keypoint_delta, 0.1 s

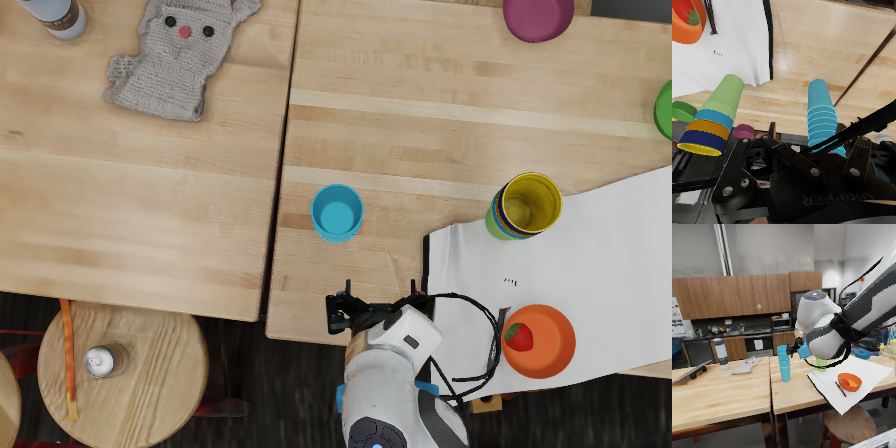R 65 1392 58, 5 82 57, -100 6 0, 88. Camera 1611, 0 99 10, 100 0 0

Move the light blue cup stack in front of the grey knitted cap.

R466520487514475519515479537
